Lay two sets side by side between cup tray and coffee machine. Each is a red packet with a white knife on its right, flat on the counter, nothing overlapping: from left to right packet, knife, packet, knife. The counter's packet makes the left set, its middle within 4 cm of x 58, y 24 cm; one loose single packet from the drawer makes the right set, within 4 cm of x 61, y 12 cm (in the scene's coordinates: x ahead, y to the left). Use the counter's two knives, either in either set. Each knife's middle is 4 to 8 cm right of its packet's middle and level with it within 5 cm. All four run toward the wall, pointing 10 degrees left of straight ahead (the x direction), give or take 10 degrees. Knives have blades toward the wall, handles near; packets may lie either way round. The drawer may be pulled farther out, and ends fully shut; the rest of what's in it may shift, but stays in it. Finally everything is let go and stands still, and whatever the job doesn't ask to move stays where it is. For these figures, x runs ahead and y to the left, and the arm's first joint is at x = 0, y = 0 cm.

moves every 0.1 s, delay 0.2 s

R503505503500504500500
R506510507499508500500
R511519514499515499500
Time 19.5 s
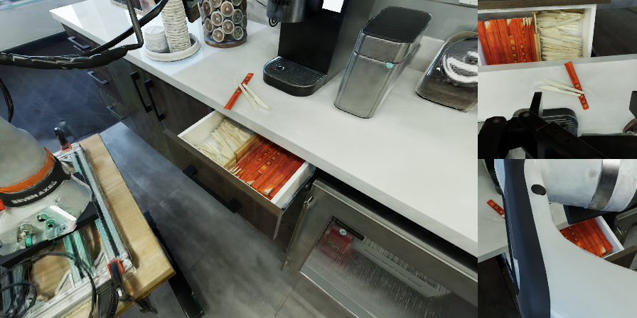C549 R474538367511596525428490568087e357478304

R516526519498521499500
R518531522498525498500
R520534522497527498500
R521534521497527498500
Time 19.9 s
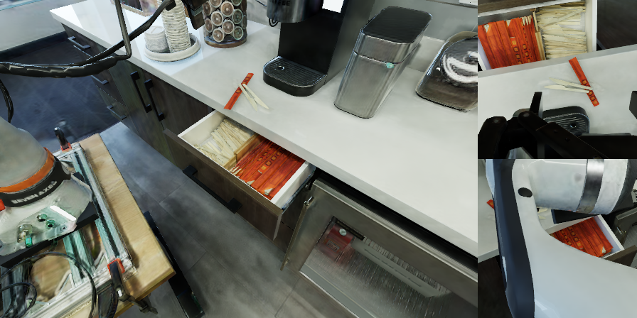C549 R477544372515596522439491579087e358476307

R521534520497528499500
R522533519497528499460
R523533519497528498460
R524533519497528498460
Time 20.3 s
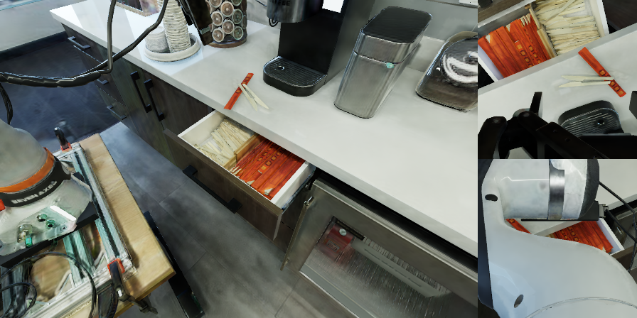C549 R482554380521597516463493592084e362473315

R524534520497528498460
R524533520497528498460
R524532521497528498460
R526531522497528498470
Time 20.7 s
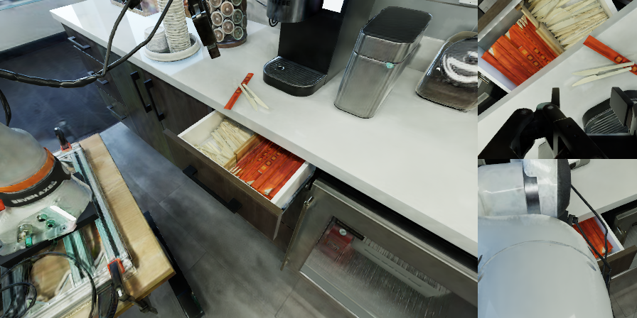C549 R487564386525596507489496599045e370470324

R528530524498528498479
R529530525498528498489
R529530526498527498500
R529530526499527498500
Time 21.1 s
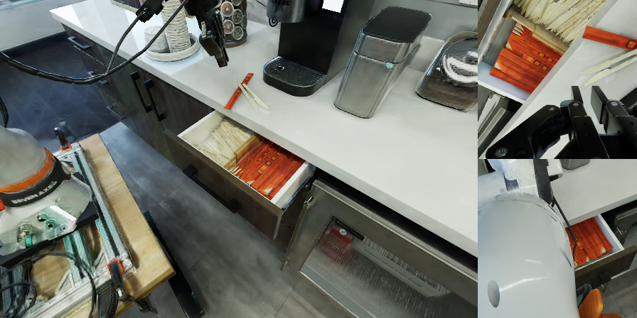C549 R492574392528596497517498599014e380469333

R529531527499527499500
R529531527499528499500
R529531526498528499500
R528532526498529500500
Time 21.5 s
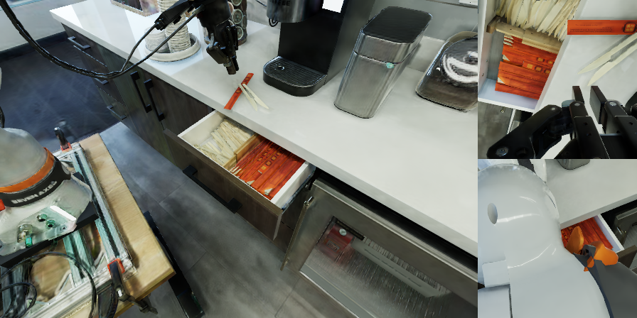C549 R497584399528595489542499591014e394471340

R528532526497529500500
R526532526497528500500
R524530526497525499500
R520524521497520499500
